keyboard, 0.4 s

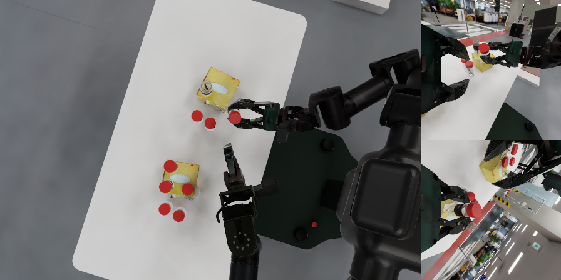R 68 1202 174, -96 25 12, -4 -56 82, 38. L 71 1200 45, -6 68 73, 29 71 -64, 61. Camera 1372, 0 100 7, 100 0 0

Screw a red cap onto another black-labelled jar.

R> a4 r17 w46 k10 q1 l1 x14
